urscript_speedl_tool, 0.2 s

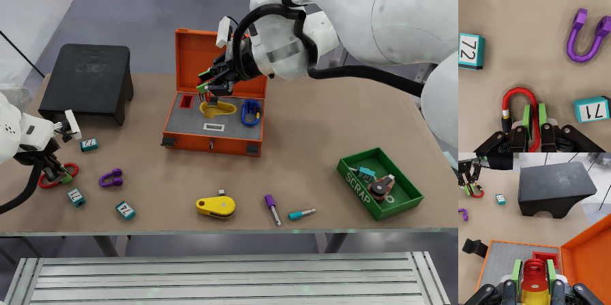R -58 551 725, -82 55 16, 8 -16 98, 30. L -400 698 532, 21 97 15, 59 0 -81, 7. Camera 713, 1 75 66, 100 -2 0

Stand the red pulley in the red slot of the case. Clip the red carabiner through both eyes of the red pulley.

speedl(in_tool([0.000, 0.045, 0.055, 0.06, 0.21, 0.19]), a=5) # right
rq_move(255) # right
speedl(in_tool([0.000, 0.000, 0.000, 0.00, 0.00, 0.00]), a=5) # left
rq_move(254) # left
